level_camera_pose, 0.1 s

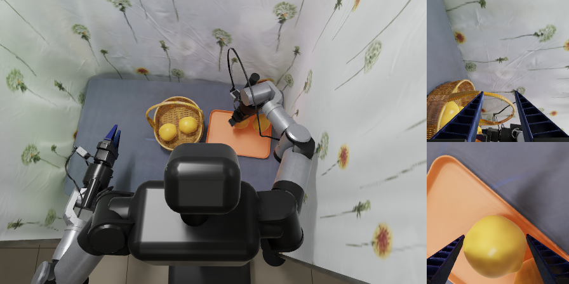R 124 1255 502, -20 98 5, 83 15 54, 98. L -374 1035 377, 17 10 98, 8 -99 9, 50. Camera 1289, 0 95 30, 100 0 0
R531814375480598505583515554098 L407759344517510598508401509050

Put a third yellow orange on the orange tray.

R531806376483598505582512555099
